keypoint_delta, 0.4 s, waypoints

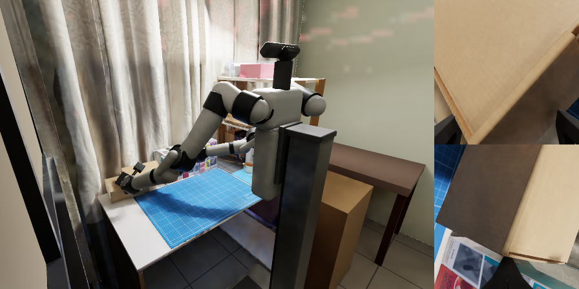R -286 540 1075, -76 61 23, -56 -79 22, 0. L -447 564 953, -27 54 80, 84 54 -8, 66. Camera 679, 0 34 94, 100 0 0

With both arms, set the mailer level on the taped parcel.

R521502502499500500500500500 L511488463492499500500502497
